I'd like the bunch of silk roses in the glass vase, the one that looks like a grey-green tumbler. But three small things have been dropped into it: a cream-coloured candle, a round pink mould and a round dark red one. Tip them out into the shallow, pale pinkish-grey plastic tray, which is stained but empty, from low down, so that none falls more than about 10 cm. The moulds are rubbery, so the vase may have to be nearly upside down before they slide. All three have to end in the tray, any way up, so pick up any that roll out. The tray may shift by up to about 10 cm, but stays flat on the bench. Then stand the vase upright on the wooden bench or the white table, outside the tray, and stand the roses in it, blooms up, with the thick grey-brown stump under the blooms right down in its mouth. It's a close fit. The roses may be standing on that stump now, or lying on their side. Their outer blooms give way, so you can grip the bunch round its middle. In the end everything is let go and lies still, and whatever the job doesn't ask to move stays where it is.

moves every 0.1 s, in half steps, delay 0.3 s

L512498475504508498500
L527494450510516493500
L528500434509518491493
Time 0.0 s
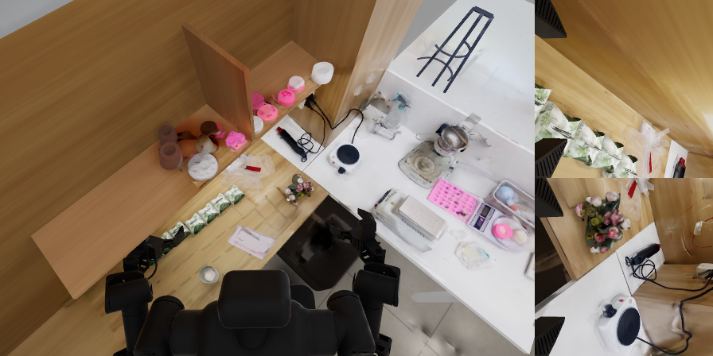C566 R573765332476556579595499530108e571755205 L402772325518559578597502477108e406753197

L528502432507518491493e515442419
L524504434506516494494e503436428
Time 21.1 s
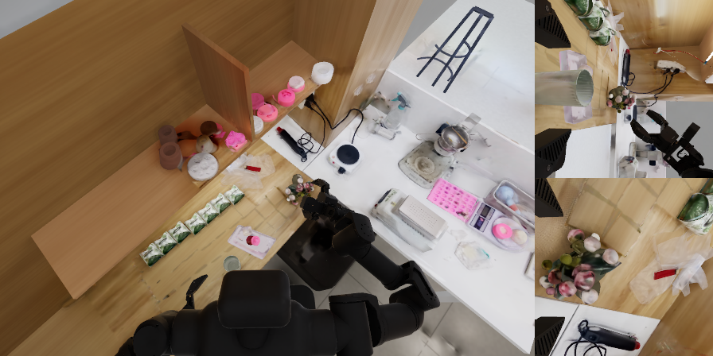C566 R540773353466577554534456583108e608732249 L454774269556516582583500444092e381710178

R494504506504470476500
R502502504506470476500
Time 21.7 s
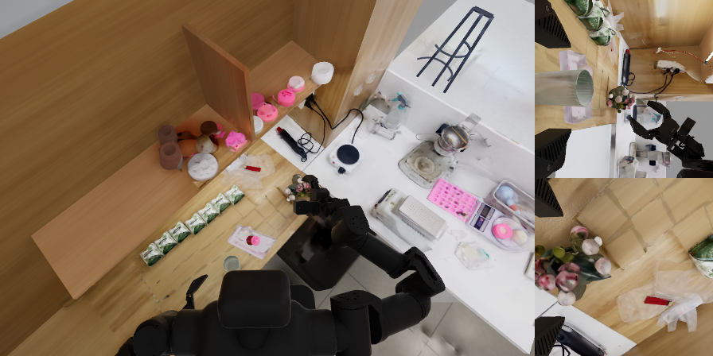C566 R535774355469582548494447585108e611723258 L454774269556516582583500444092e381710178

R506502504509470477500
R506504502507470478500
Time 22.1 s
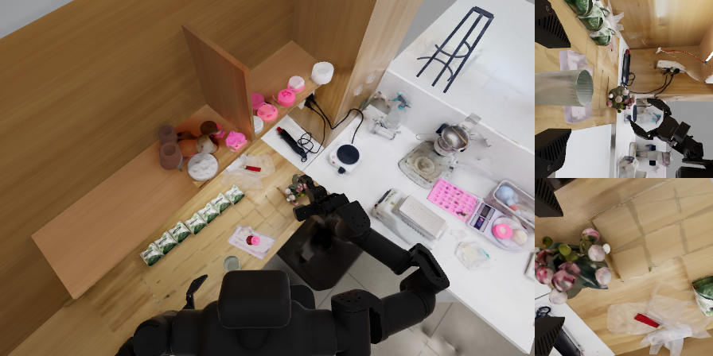C566 R536775355472584546466446577108e613719259 L454774269556516582583500444092e381710178

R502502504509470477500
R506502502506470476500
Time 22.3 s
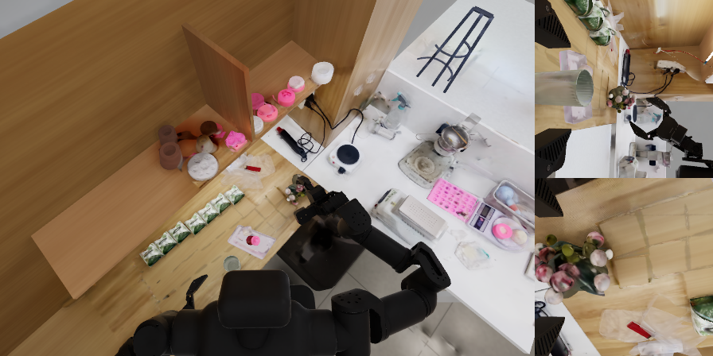C566 R536776355474585545453448571108e613718260 L454774269556516582583500444092e381710178

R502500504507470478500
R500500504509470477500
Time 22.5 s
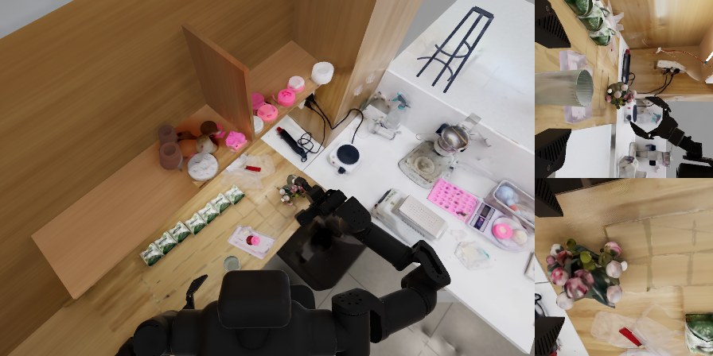C566 R536776355476586545441450563108e613717262 L454774269556516582583500444092e381710178

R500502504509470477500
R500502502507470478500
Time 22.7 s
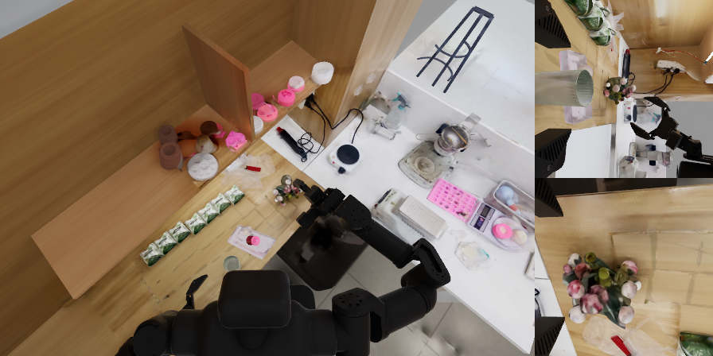C566 R537776355479587545430455555108e613716263 L454774269556516582583500444092e381710178

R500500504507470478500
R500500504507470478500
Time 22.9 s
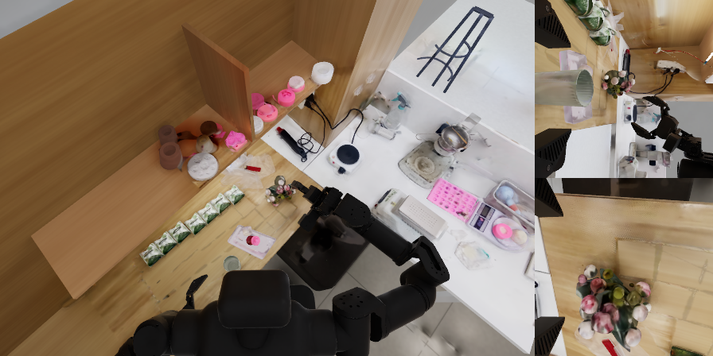C566 R537776356481587545421459545108e612716265 L454774269556516582583500444092e381710178

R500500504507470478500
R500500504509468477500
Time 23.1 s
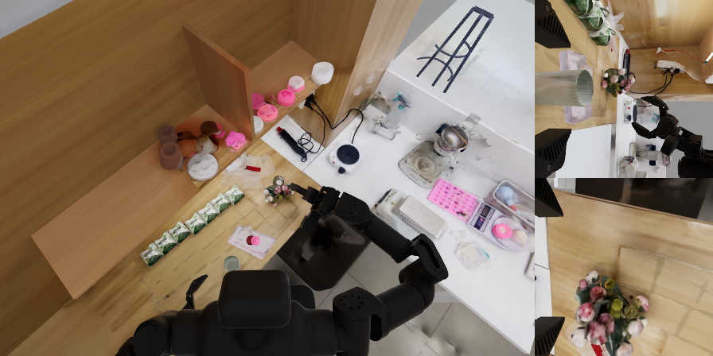C566 R537777355483588545413466535108e611715267 L454774269556516582583500444092e381710178

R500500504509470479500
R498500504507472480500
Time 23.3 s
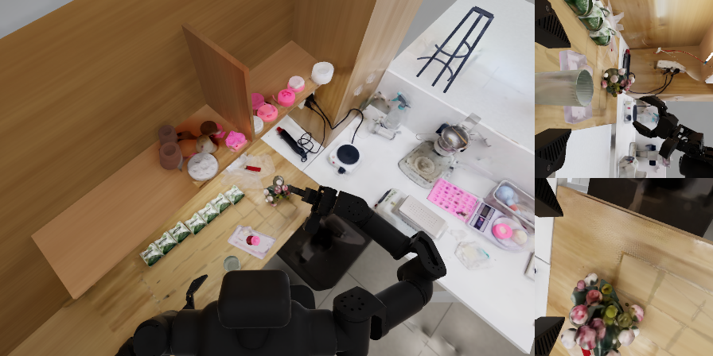C566 R537777356486588545407473524108e610715269 L454774269556516582583500444092e381710178

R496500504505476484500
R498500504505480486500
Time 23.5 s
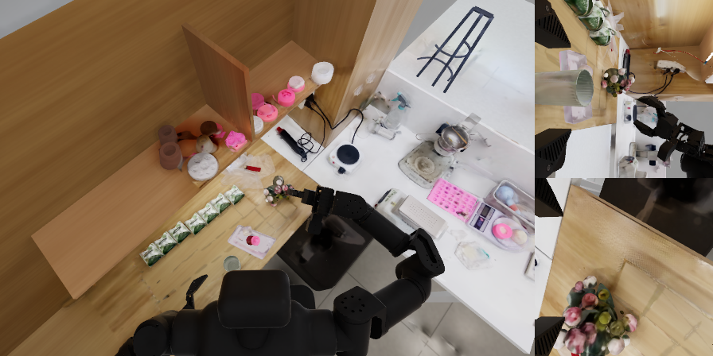C566 R537777356488588546403480512108e609714271 L454774269556516582583500444092e381710178

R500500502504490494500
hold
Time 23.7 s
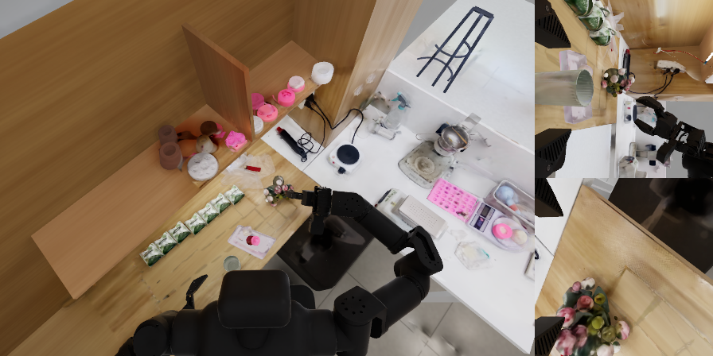C566 R537778356489588547401487502108e608714272 L454774269556516582583500444092e381710178

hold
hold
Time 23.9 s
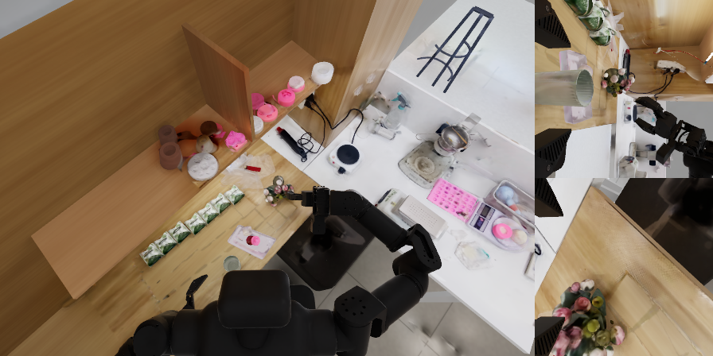C566 R537778356490587548400491496108e608714274 L454774269556516582583500444092e381710178

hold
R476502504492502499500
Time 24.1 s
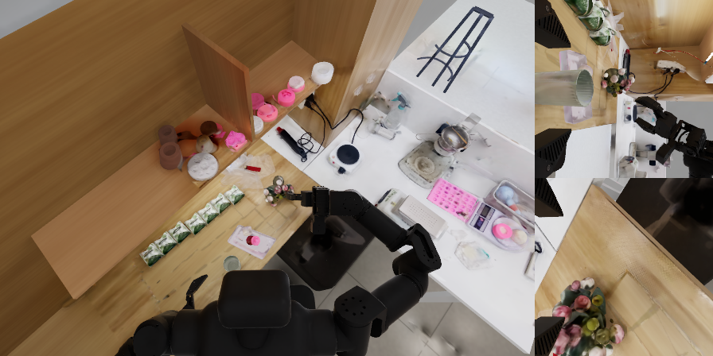C566 R537778356490587548401491495108e607714274 L454774269556516582583500444092e381710178

R452506505484504499500
R428506509482504503500
R427508511480504501500
R451504509486502501500
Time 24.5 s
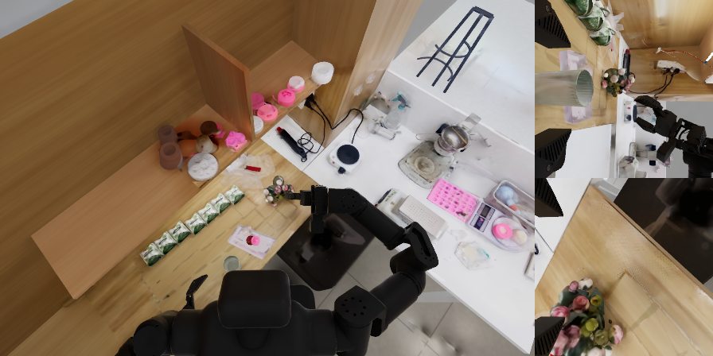C566 R535778356491589544400492497108e605715277 L454774269556516582583500444092e381710178

R449502509486502501500
R443508510482506499500
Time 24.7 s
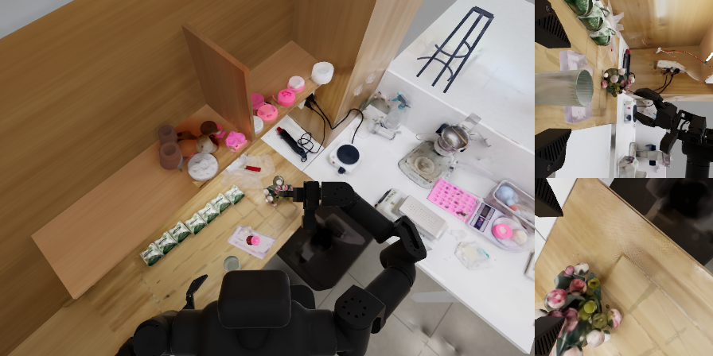C566 R528779357492592538400491500108e599717282 L454774269556516582583500444092e381710178

R446504506488502503500
R466522508492502501500
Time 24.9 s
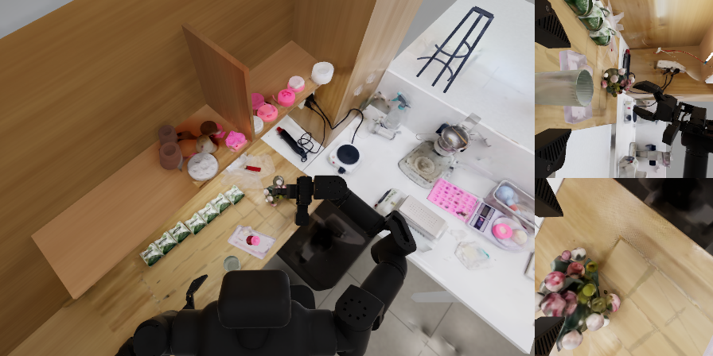C566 R523780358492594533400491501108e593718287 L454774269556516582583500444092e381710178

R473540514492502499500
R475550512494500500500
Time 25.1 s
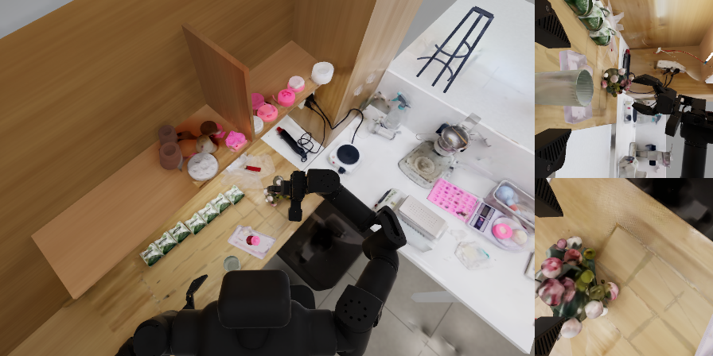C566 R517781358492596528400491503108e587719291 L454774269556516582583500444092e381710178

R489546511
R497542508
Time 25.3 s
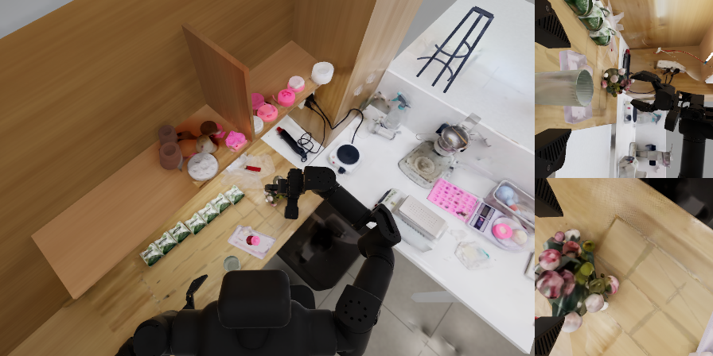C566 R515783360492596525401491505108e584720292 L454774269556516582583500444092e381710178

R494534502
R496528502
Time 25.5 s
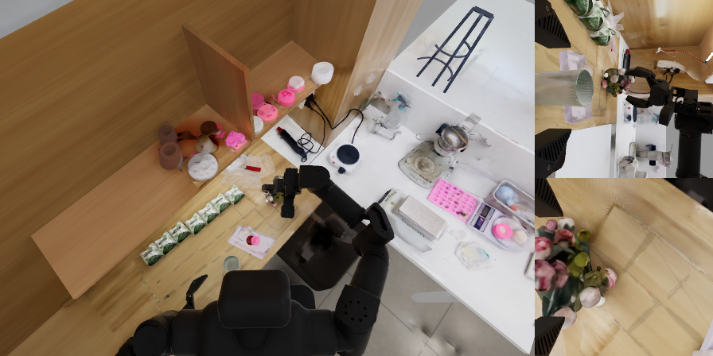C566 R512788361492597524401490505108e580721294 L454774269556516582583500444092e381710178

R496524502
R496520500
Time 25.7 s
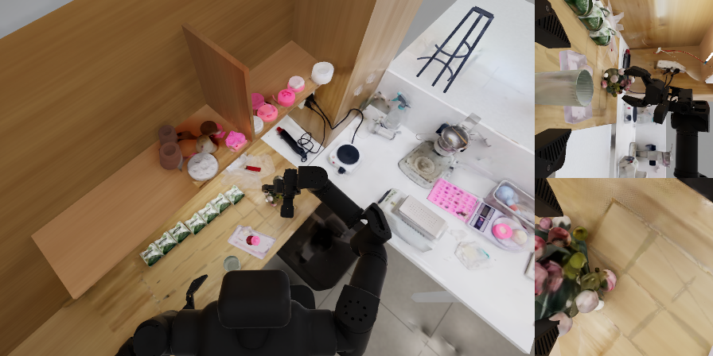C566 R512792362492597524401491505108e579722294 L454774269556516582583500444092e381710178

R496516498
R496516498
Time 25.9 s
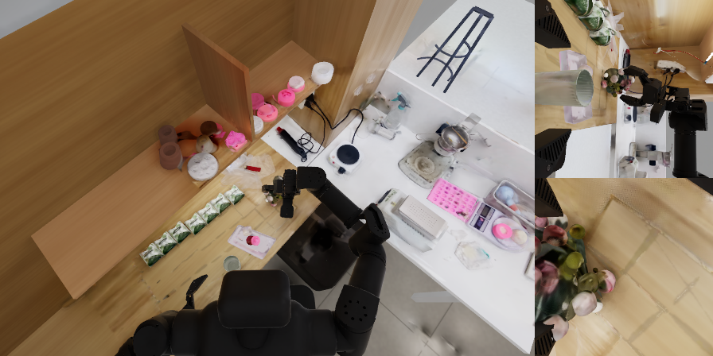C566 R512794363492597524401491505108e578722294 L454774269556516582583500444092e381710178

R496516500
R496516500
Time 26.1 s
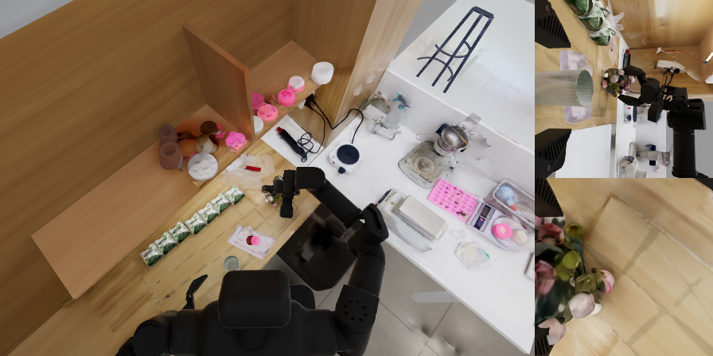C566 R512796363492597524401491505108e577722294 L454774269556516582583500444092e381710178

R496512498
R496508496498498500460
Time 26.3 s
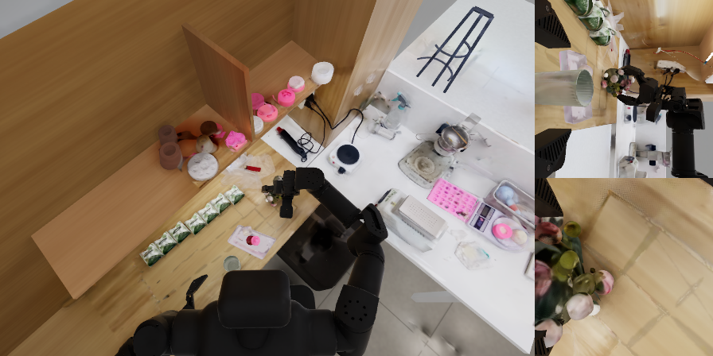C566 R512797363492597524401491505108e577723294 L454774269556516582583500444092e381710178

R498504498498498500460
R498502498500500500460
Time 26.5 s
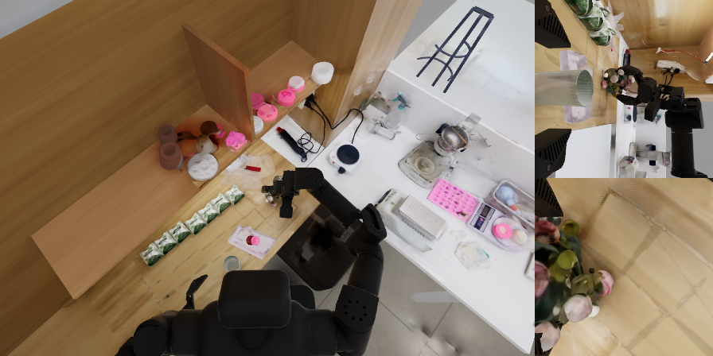C566 R512798364492597524401491505108e576723294 L454774269556516582583500444092e381710178

R496498500500500500460
R498500500500500500460
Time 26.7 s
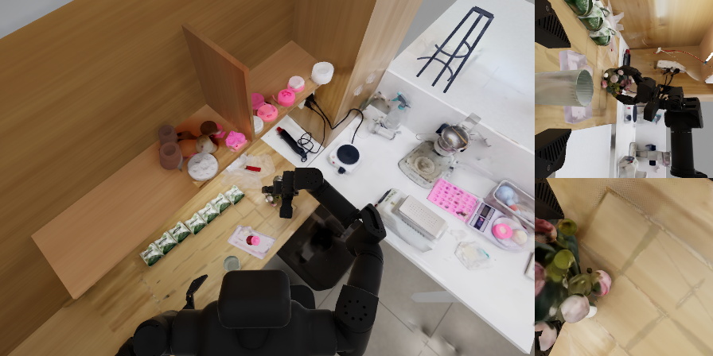C566 R512799363492597523401491505097e576723294 L454774269556516582583500444092e381710178

R500502500500500500460
R500502500500500500460
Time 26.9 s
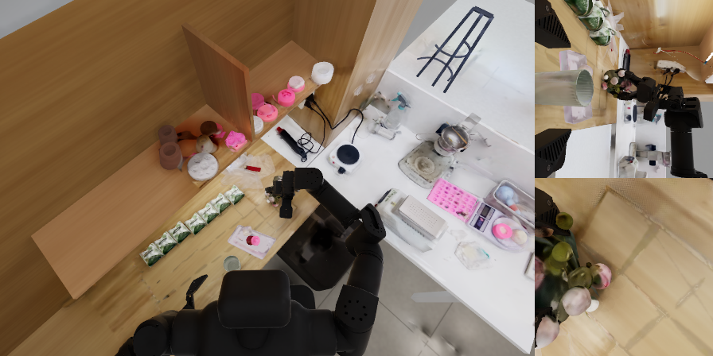C566 R511799363492597524401490505070e576723294 L454774269556516582583500444092e381710178

R500502498500500500460
R500502500500500500460
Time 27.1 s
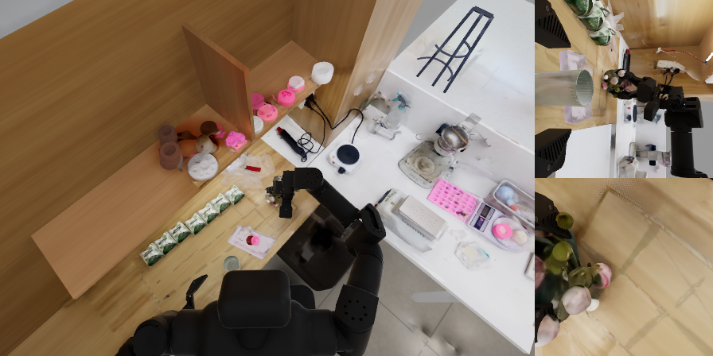C566 R511799363492597523401490505066e576723295 L454774269556516582583500444092e381710178

hold
hold
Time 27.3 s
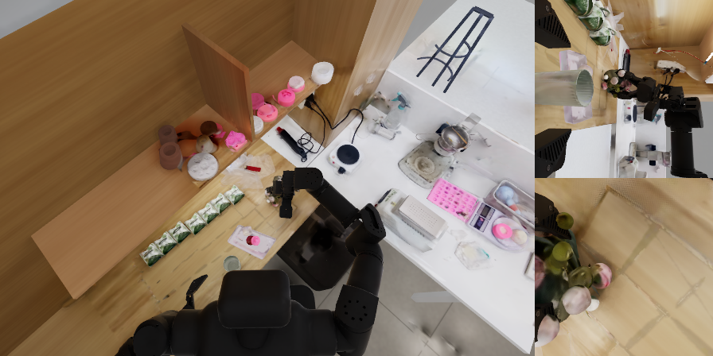C566 R511799364492597524401491505065e576723295 L454774269556516582583500444092e381710178

hold
hold
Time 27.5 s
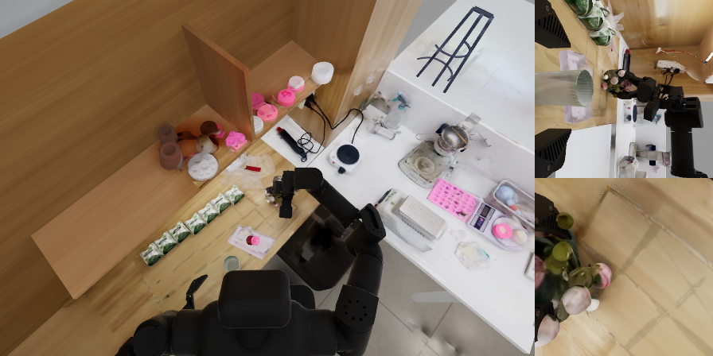C566 R511799364492597524401490505065e576723295 L454774269556516582583500444092e381710178

R500478498
R500456496
R491434491494502504490
R485422487491506509490
R474426472485508513490
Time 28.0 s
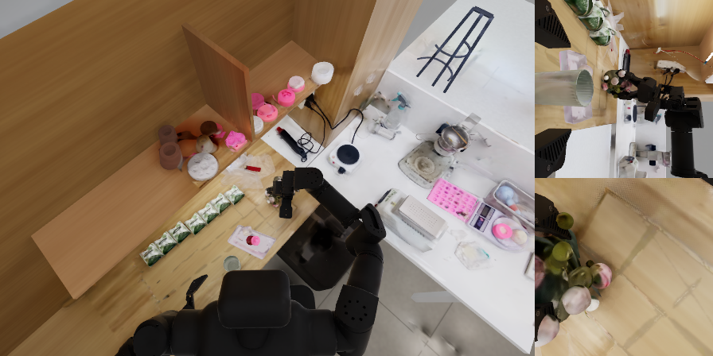C566 R511797362492597523400491505064e576723295 L454774269556516582583500444092e381710178

R467434456479510515490
R460442445475512518490
